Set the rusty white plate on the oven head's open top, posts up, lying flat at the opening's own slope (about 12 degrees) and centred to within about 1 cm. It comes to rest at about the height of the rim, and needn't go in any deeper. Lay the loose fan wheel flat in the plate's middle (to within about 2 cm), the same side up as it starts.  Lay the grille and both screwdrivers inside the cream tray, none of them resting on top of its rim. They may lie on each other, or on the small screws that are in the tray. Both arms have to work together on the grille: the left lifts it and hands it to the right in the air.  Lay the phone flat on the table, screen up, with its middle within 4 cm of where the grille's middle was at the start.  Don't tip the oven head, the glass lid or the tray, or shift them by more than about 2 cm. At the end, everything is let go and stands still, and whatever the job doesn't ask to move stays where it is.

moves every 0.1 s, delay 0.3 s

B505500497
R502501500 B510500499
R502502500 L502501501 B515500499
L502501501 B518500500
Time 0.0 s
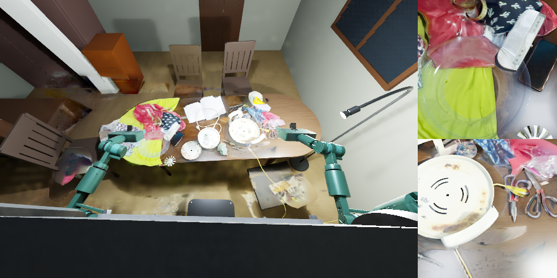C561 R614685371499566575600503498080e617637245 L383691372499570571600502499080e381636248 E500561

L502501500 B519500500
B519500500
B519500500
B519500500
B519500500
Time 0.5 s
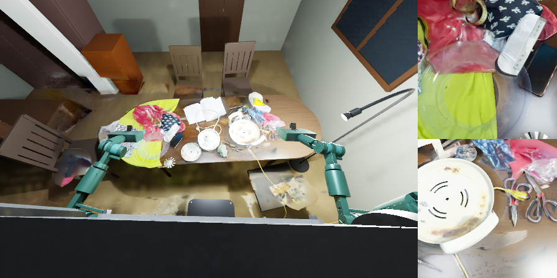C561 R615683372499566575600503498080e617635245 L384689373499570571600502499080e382634248 E500561

B519500500
B519500500
B519500500
B519500500
B518500500
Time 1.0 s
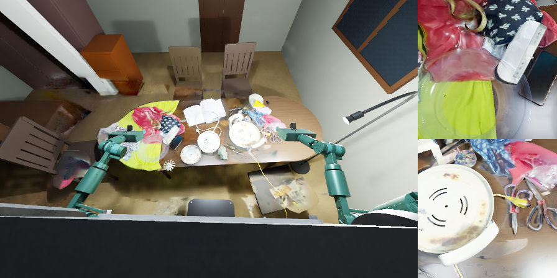C560 R615686376499566575600503499080e618638249 L384692375499570571600502499080e383637251 E500561

B518500500
B518500500
B519500500
B519500500
B519500500
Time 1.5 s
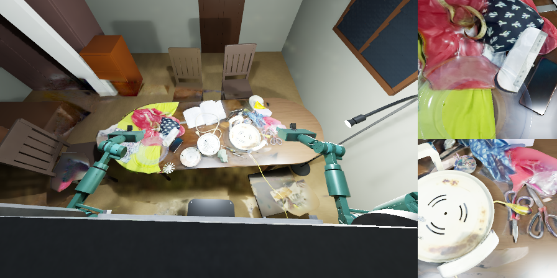C561 R608688370498566575600503500080e612640243 L377695366498570571600502501080e377640242 E500561

B519500500
B519500500
B519500500
B519500500
B519500500
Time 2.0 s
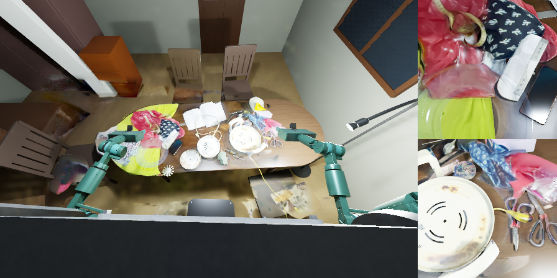C561 R613686371499566575600503498080e616638244 L382692371499570571600502499080e380638247 E500561

B519500500
B519500500
B519500500
B519500500
B519500500
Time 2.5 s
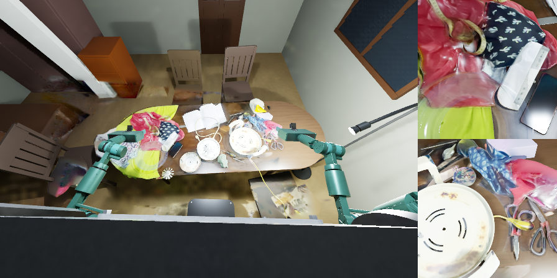C560 R613685375500566575600503498080e615637248 L382691376500570571600502498080e380637252 E500561

B519500499
B518500500
B518500500
B518500500
B519500500
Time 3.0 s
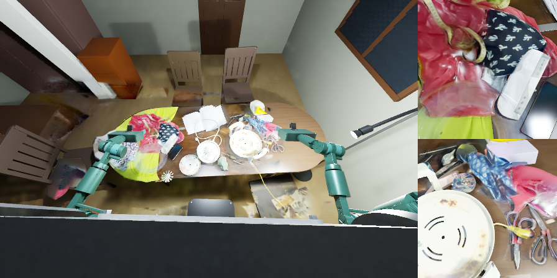C561 R615686373498566575600503500080e619638246 L384692371498570571600502500080e384638247 E500561

B519500500
B519500500
B519500500
B519500500
B519500500
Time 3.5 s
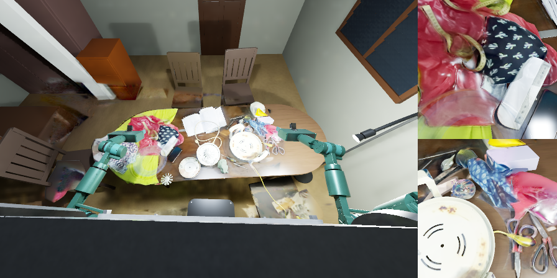C560 R612686374498566575600503500080e617638247 L381692371498570571600502500080e381637247 E500561

B519500500
B519500500
B519500500
B519500500
B519500500
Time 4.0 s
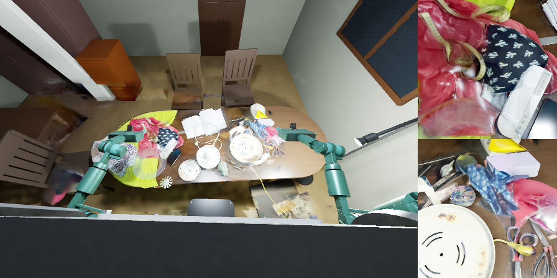C561 R612687371500566575600503498080e615639244 L382694373500570571600502498080e379639248 E500561

B519500500
B519500500
B518500500
B518500500
B518500500
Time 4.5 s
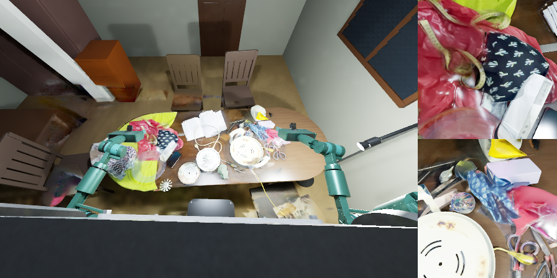C561 R610685372499566575600503498080e613637245 L380691373499570571600502499080e377636249 E500561

B519500500
B519500500
B519500500
B519500500
B519500500
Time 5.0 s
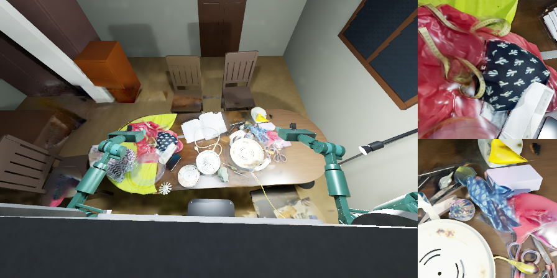C561 R617686376499566575600503499080e620638249 L386692376499570571600502499080e384638251 E500561

B519500500
B519500500
B519500500
B519500500
B519500500
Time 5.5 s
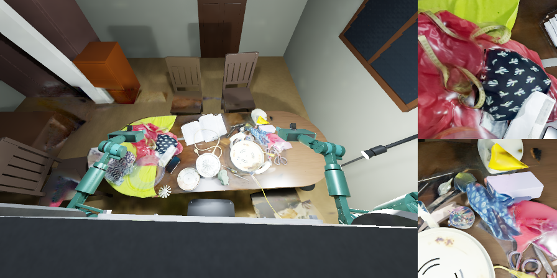C561 R618688372499566575600503499080e620640245 L387694373499570571600502499080e385639249 E500561

B519500500
B519500500
B519500500
B519500500
B513500500
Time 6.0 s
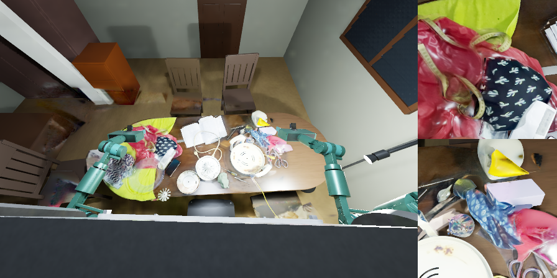C561 R610685370500566575600503498080e612637243 L379691372500570571600502498080e376637248 E500561

B508500500
hold
hold
hold
R500507499e500507500 L500507501e500507501
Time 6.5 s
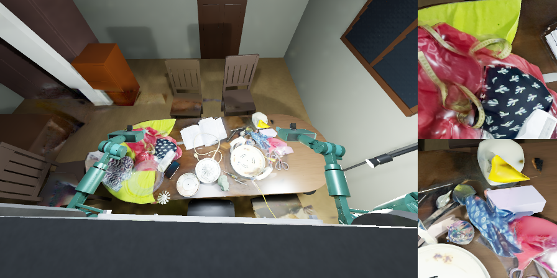C560 R611686376498566575600503500080e615639249 L380692374499570571600502500080e379638249 E500561

R500514500e500514500 L500515500e500514501
R500518500e500518500 L500518500e500518500
R500517500e500518500 L500518500e500518500
R500517500e500518500 L500517500e500518500
R500518500e500518500 L500517501e500517500
R501518500e500517500 L500518500e500517500
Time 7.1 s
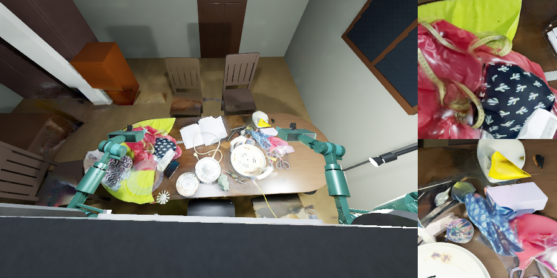C560 R617686378499566575600503498080e619638251 L386692379499570571600502499080e384638255 E500561

R500518500e500518500 L500518500e500517500
R500517500e500518500 L500518500e500518500
R500518500e500518500 L500517500e500518500
R500518500e500518500 L500517500e500518500
R500517499e500518499 L500518500e500518500
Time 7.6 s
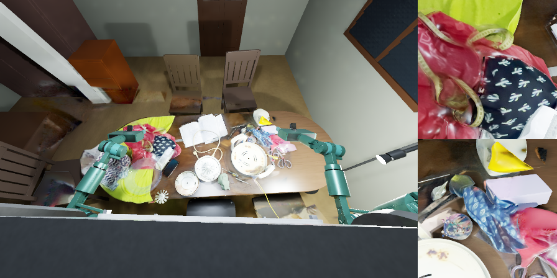C561 R614689372499566575600503498080e616641244 L383695372499570571600502499080e381640248 E500561

R500517500e500517500 L500518501e500517501
R500518500e500517500 L500517501e500517501
R500518500e500518500 L500517500e500518500
R501518500e500518500 L500518500e500518500
R501517500e500518500 L500518500e500518500
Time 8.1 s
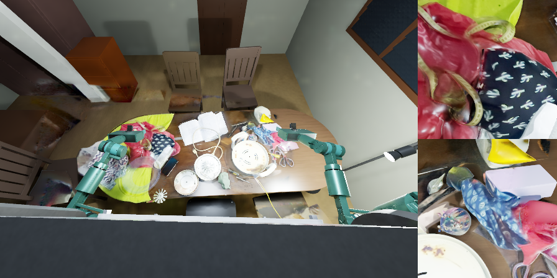C561 R615688373499566575600503498080e618640246 L384695374499570571600502499080e382640250 E500561

R500517500e500518500 L500517500e500517500
R500518500e500517500 L500518500e500517500
R500518500e500518500 L500518500e500517500
R500517500e500518500 L500517500e500518500
R500518500e500518500 L500517501e500518500
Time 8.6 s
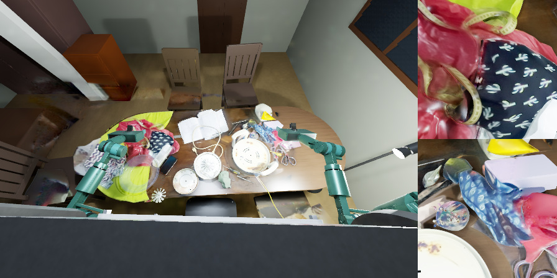C560 R613687375499566575600503498080e616640248 L383694377499570571600502499080e380639252 E500561

R500518500e500518500 L500518501e500518500
R500518500e500518500 L500518500e500518500
R500518499e500517499 L500518500e500517500
R500517499e500517499 L500518500e500517500
R500511500e500512500 L500511500e499512500
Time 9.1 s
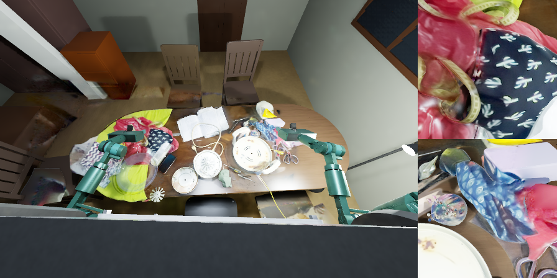C561 R618686371500566575600503498080e620638244 L387692373500570571600502499080e385637249 E500561

R500506500e500506500 L500505500e500506500
R500503500e500504500 L500503500e500504500
R500503500e500505500 L500503500e499505500
R501502500e501506500 L500502500e499506500
R501504500e501504500 L500503501e500504501
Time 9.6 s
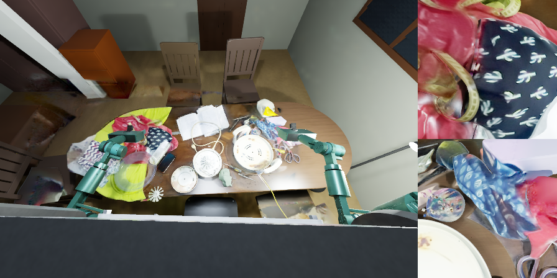C560 R615681373499566575600503498080e618633245 L384687373499570571600502499080e382632249 E500561

R500503500e500503500 L500503500e500503500
R500502500e500504500 L500502500e500504500
R500502500e500505500 L500502501e500505500
R500503500e500506500 L500503501e499506500
R500504500e500504500 L500504500e500504500
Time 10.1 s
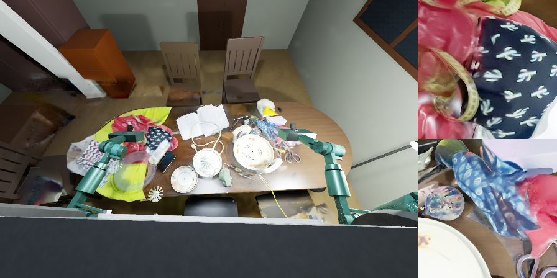C560 R615681373499566575600503498080e618633245 L384687373499570571600502499080e382632249 E500561

R500503500e501503500 L500502500e500503500
R500503500e501504500 L500502500e500504500
R500503499e500505500 L500503500e499505500
R500502500e500506500 L500503500e499506500
R501503500e500505500 L500503500e500505500
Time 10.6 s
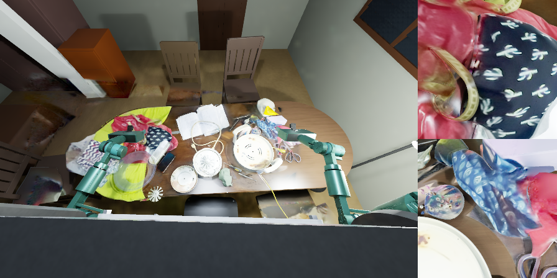C561 R621686367501566575600503497080e621637240 L390692372500570571600502497080e386637247 E500561

R500503500e500504500 L500502501e500504500
R500503500e500505500 L500503501e500505501
R500503500e501506500 L500503500e500506500
R500503499e500503500 L500502500e500503500
Re500501500 Le499501500
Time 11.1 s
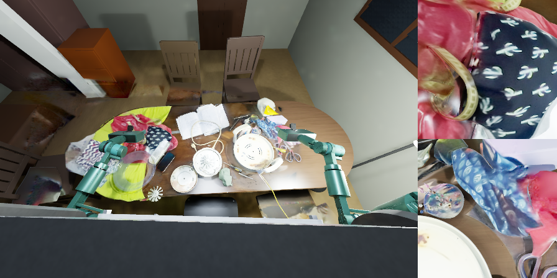C561 R621686367501566575600503497080e621637240 L390693371501570571600502497080e386637247 E500561

Re500501500 Le499501500
Re500501500 Le500501500
Re500501500 Le500501500
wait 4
R495501495499500500500 L508500492499500500500
R489501490497499500500 L515501484498500500500
R480503481495498499500 L526501471496500500500
R473504474494498499500 L534501461494500499500
R467504470493498499500 L538501458493500499500
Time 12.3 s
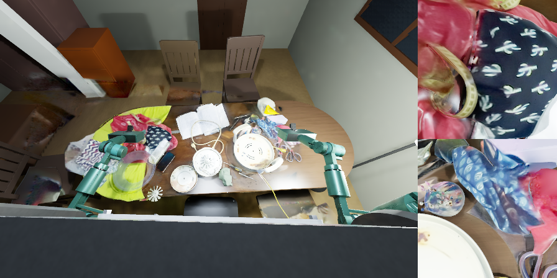C560 R614685374499567574600503499080e616637247 L386691374499571571600503499080e384637249 E500561

R465504468492498499500 L539502456493500500500
R464505466492498500500 L541502455494500499500
R464505466492498499500 L540502454493500499500e512494473
R464505467492497499500 L540502455493501500500e506494476
R464505467492497500500 L540502455493501500500
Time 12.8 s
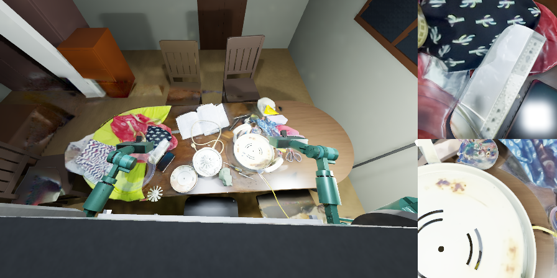C560 R597687359498576565600501503080e604637241 L404691352499578562600502499080e396636236 E500561

R465504466492498499500 L539502455493500500500
R464504466492498499500 L540501455494500499500e509492479
R464504467492497499500e494497491 L540501455494500499500e502493482
R465504468493497499500e502499495 L539501455493501500500
R472503474494497499500 L534501460494501500500
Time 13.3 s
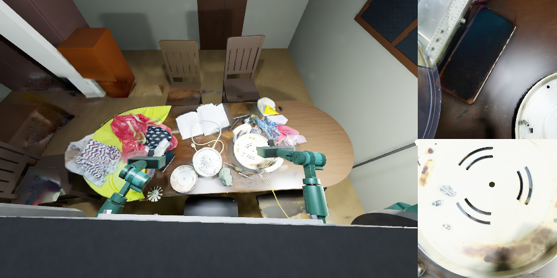C560 R578689342496585553600500508080e590635233 L426692327500585552600500499080e405631222 E500561

R478503479495499499500 L531501465495500500500e503495491
R483502485496499500500e506502502 L522501475496500500500e493501500
R489501490e517506508 L513500484
R496501496 L506500493
L501501498e496503504
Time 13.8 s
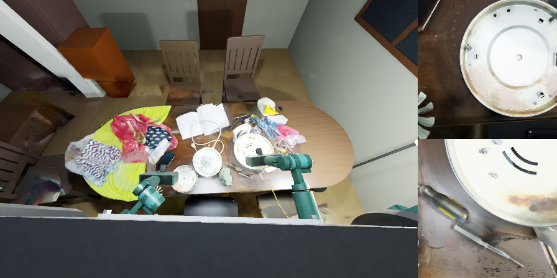C560 R562691327495591542599500511080e585633230 L444692306501591542600499499080e409627213 E500561

Le495503505
hold
hold
hold
R500507500e499507501 L500507500e501508502
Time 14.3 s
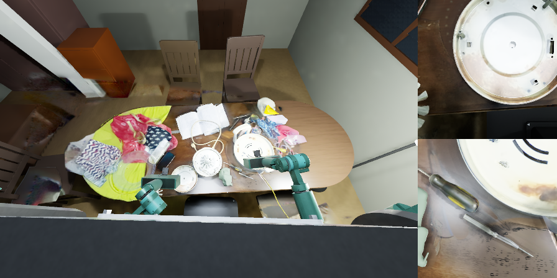C560 R560691325495591541599500512080e589634230 L446692303501591542600500498080e407628214 E500561

R500514499e499514501 L500514500e501515502
R500518499e499518501 L500518500e501518502
R501518500e499517502 L500518500e501518502
R500518500e500517502 L500518500e501518502
R500518500e499517502 L500518500e501518502
R501518500e499517502 L500517500e501518502
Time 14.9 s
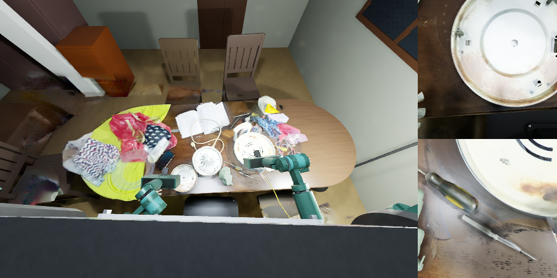C560 R562691325495591541599500511080e590634230 L447693304501591542600500497080e407628215 E500561

R500517500e499517502 L500517500e501517502
R500517500e499517502 L500518500e501517502
R500512500e499511502 L500512500e501512501
R500506500e500506502 L500506500e501506501
R500503500e499503502 L500503500e502503501
